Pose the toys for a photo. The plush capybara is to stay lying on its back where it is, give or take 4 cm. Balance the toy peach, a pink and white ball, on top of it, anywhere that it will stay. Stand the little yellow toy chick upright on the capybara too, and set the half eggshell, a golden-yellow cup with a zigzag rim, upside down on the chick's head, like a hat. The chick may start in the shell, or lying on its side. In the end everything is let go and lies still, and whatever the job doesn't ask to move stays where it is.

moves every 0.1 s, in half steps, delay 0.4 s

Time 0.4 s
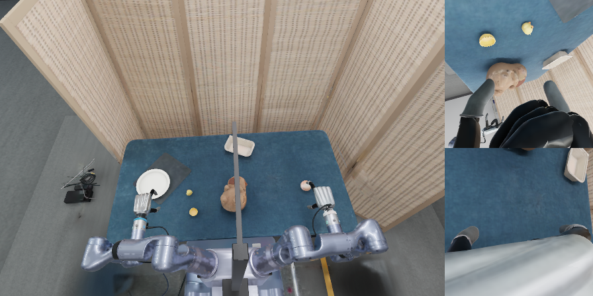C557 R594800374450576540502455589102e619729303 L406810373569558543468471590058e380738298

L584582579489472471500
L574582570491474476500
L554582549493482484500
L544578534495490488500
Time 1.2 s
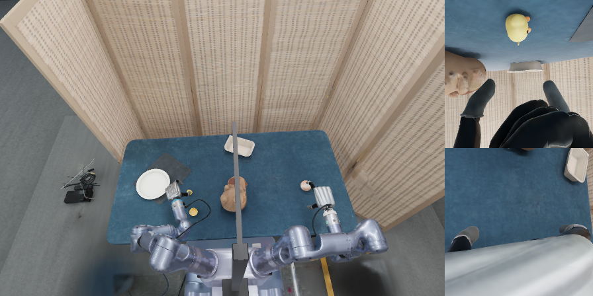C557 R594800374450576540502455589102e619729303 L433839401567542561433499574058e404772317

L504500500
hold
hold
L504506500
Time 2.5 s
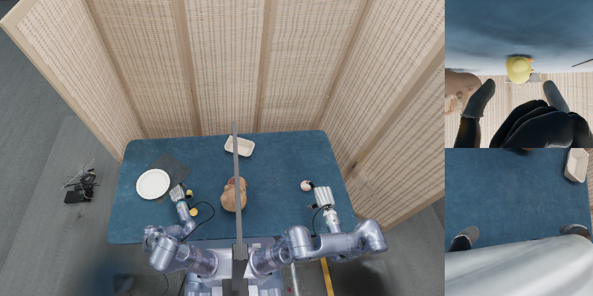C557 R594800374450576540502455589102e619729303 L435850402566543562432500573058e412777318

L500512500
L496508500
L502506498
hold
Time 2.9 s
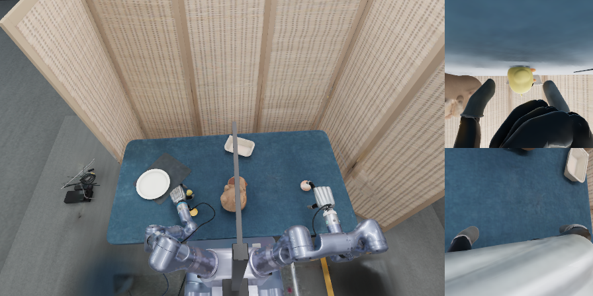C557 R594800374450576540502455589102e619729303 L435853402567542561433500574058e414778319

hold
hold
hold
L500502500500500498460
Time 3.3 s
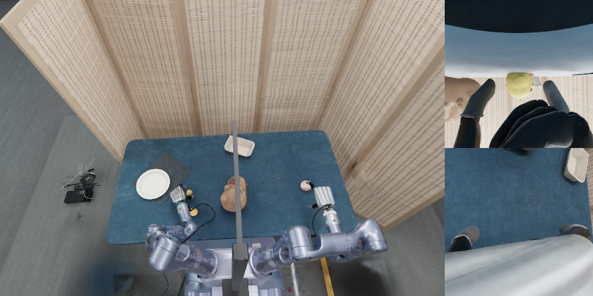C557 R594800374450576540502455589102e619729303 L435854402566543561432500573058e415778320

L500500500500500498460
L500500500500500500471
L498500500500500500486
L498500500500500500486
L498500500500500500486
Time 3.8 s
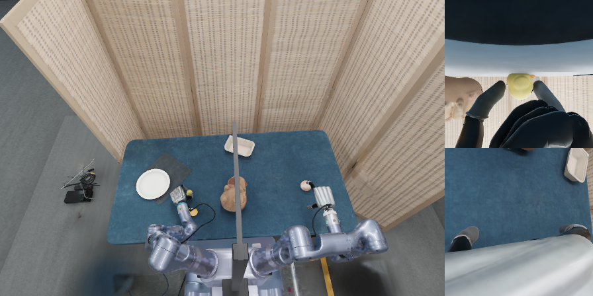C557 R594800374450576540502455589102e619729303 L435854402567542561432500574018e415778320

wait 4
L502480500
L504458498
L516432497502508500490
L524420493502516500490
L549408487500526500490
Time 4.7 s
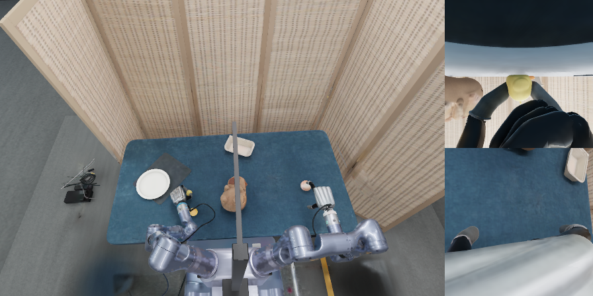C557 R594800374450576540502455589102e619729303 L436853402567543561433501574018e413777320

L567404480500534500490
L591410475502542498490
L602418471502546500490
L614434468500548500490
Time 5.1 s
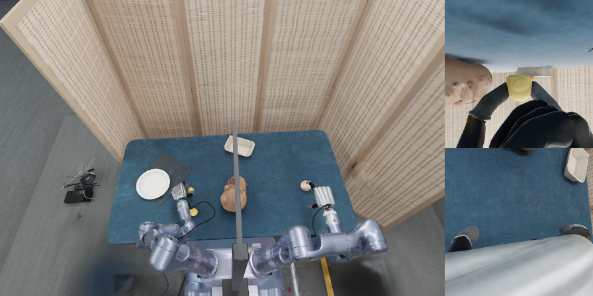C557 R594800374450576540502455589102e619729303 L442838400573543553442500581018e406770321

L620444466500550498490
L616462466500550498490
L610472470500548500490
L594488473500540502490
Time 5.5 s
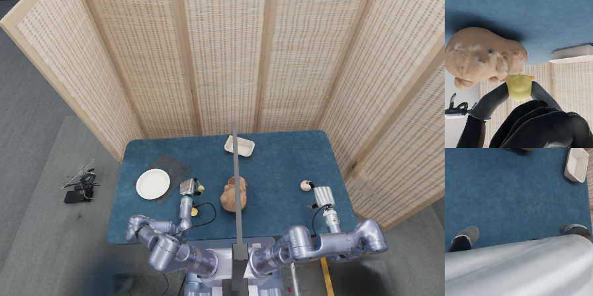C557 R594800374450576540502455589102e619729303 L462822394586543528469500595018e400760326

L583496476500534500490
L561510481500524500490
L547516486500516500490
L524512491500506500490
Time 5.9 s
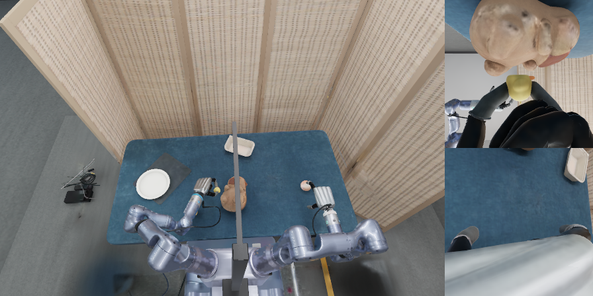C557 R594800374450576540502455589102e619729303 L484816388591542499501500600018e401754333

L510504497
hold
hold
hold
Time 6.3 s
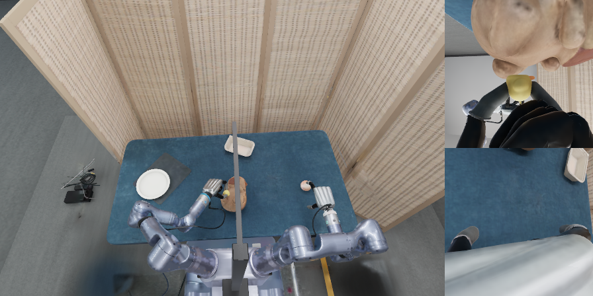C557 R594800374450576540502455589102e619729303 L493818385590542488513500599018e404754336

L502506502
L502512502
L502512500
L502514498
L502514498
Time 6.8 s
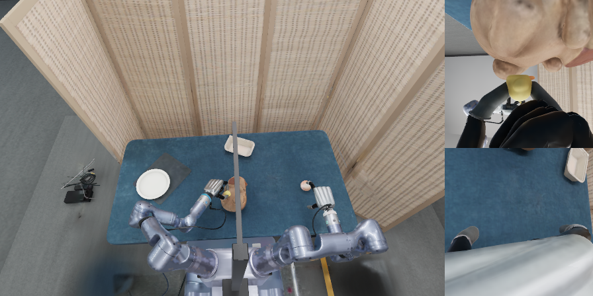C557 R594800374450576540502455589102e619729303 L493818385590543488513499599018e405755336

L502514498
L502512498
L502512498
L502510498
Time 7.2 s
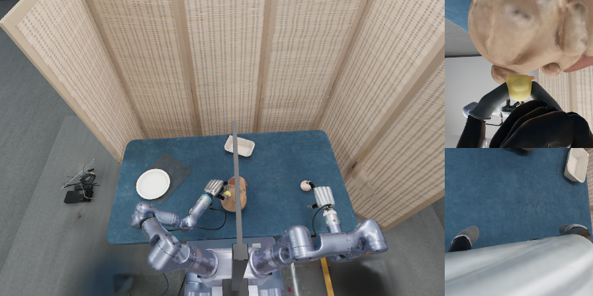C557 R594800374450576540502455589102e619729303 L493821386590543489513499599018e405756336

L502510498
L500510500
L500512498
L502510498
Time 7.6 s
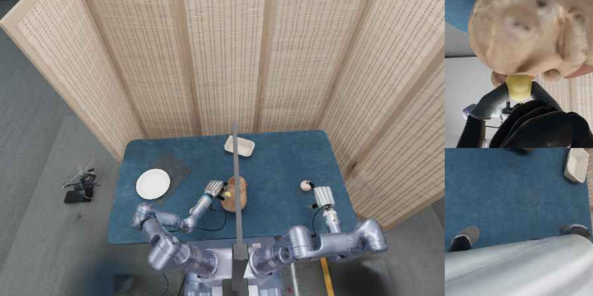C557 R594800374450576540502455589102e619729303 L493823385590543489513499599018e406757335

L502508498
L500500500
L500500500
hold
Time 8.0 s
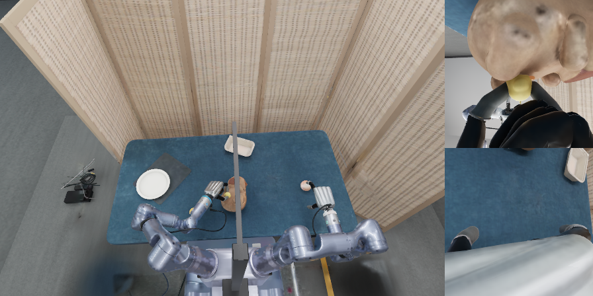C557 R594800374450576540502455589102e619729303 L493825386590543489513499599018e406758335

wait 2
L500500500500500500533
L500500500500500500533
L500500500500500500522
L500500500500500500507
hold
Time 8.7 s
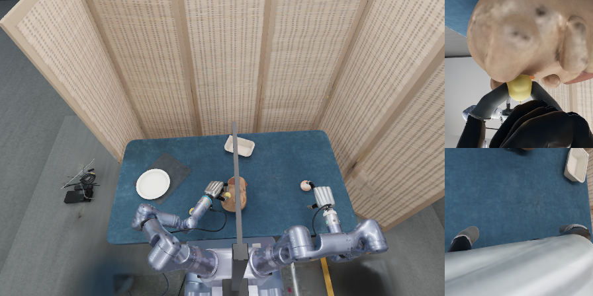C557 R594800374450576540502455589102e619729303 L493825386590542489513499599020e406759335

hold
hold
hold
hold
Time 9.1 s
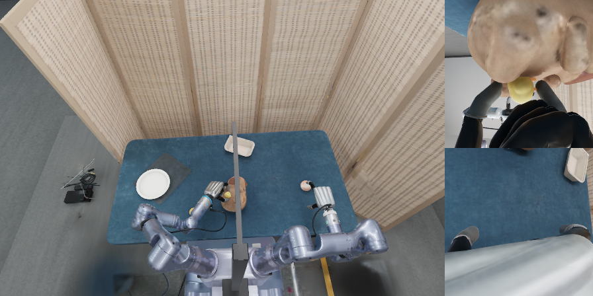C557 R594800374450576540502455589102e619729303 L493825386590542488513499599040e405759334

L484486493500494498500
L469474488502488496500
L435486475502478494500
L410502463500470492500
L382526450499462490500
L371538445501460488500
L373552443501462490500
L381556446500464492500
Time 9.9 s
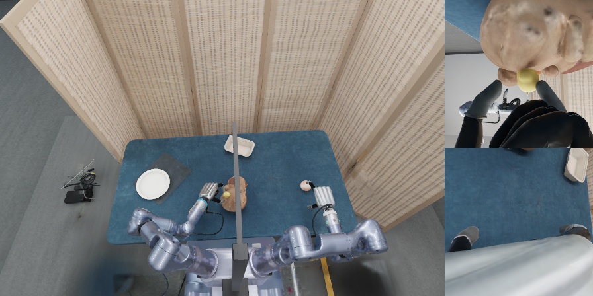C557 R594800374450576540502455589102e619729303 L482822381592539501499498600040e400761326

L404558457500470492500
L422558464500476494500
L453552476500488498500
L471550484
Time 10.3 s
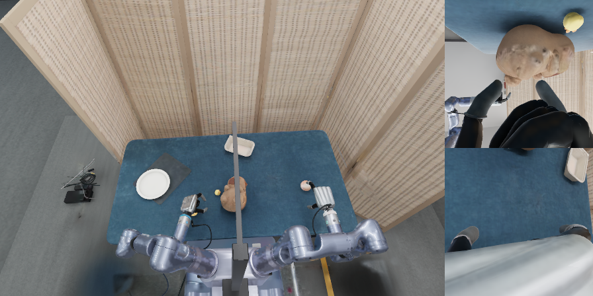C557 R594800374450576540502455589102e619729303 L457831371592530527472499596040e394766308

L492528494
L500512496
L504500498
hold
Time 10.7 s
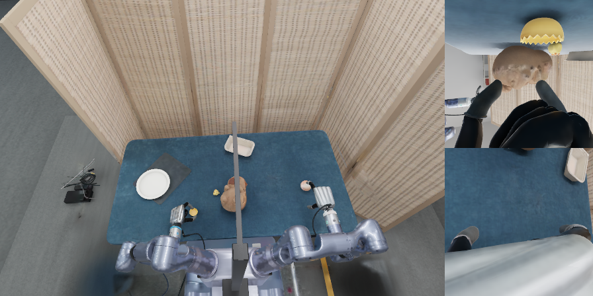C557 R594800374450576540502455589102e619729303 L445841366589527537462500592040e395769299

hold
L502500500500498500521
L502500500500498500521
L500500500500500500512
